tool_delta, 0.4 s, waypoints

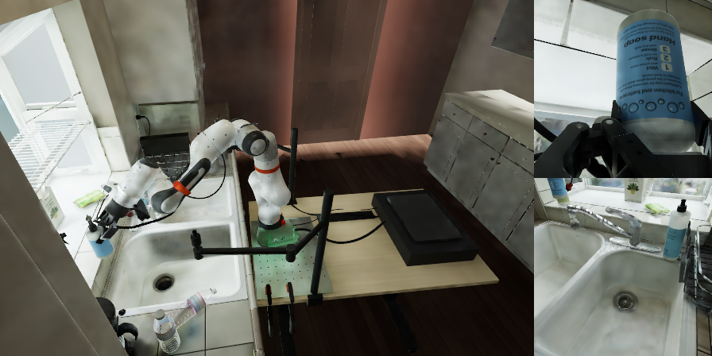R -625 840 789, -62 70 -36, 50 0 -87, 59. Camera 1090, 0 59 81, 100 0 0

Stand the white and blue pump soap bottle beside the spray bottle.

R458455543504498503485
